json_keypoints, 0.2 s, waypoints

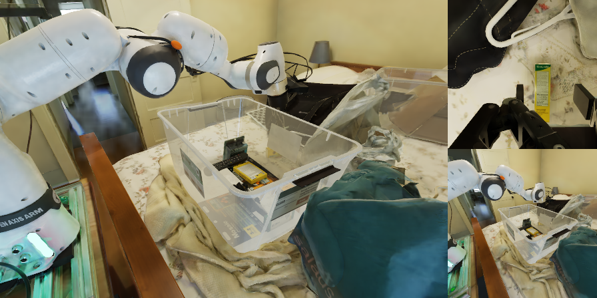R 857 59 136, 27 -5 -96, -34 -94 -5, 58. Camera 195 -553 544, 44 74 -50, 85 -53 -4
{"arm": {"points": [824.2, 65.3, 251.1, 869.9, 96.1, 137.5, 843.1, 22.8, 133.8]}}

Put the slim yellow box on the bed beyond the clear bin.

{"arm": {"points": [818.4, 66.2, 313.3, 867.7, 101.3, 200.5, 837.7, 17.6, 196.5]}}
